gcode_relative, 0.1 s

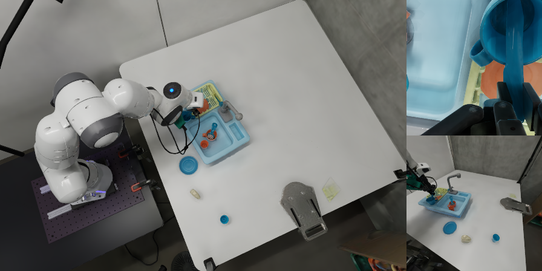R 543 133 167, 24 7 -97, -29 96 0, 16. Camera 380 -343 1449, 11 25 -96, 91 -42 0

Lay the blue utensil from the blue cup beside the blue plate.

G91 G1 X-0.2 Y0.0 Z1.6 A0.0 B0.0 C0.0 S0.0
